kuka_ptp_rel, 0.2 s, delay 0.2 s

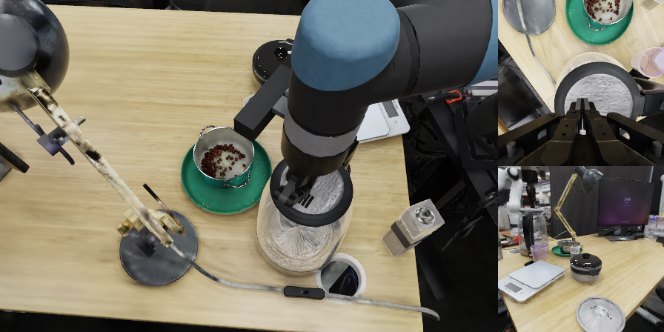R joints -163 -86 97 -102 -90 49, 456 283 263, 1 1 -100, -53 -85 -1, 1. Camera 509 521 789, 4 -45 -89, -100 -7 -1

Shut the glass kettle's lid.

GRIP(0.0)
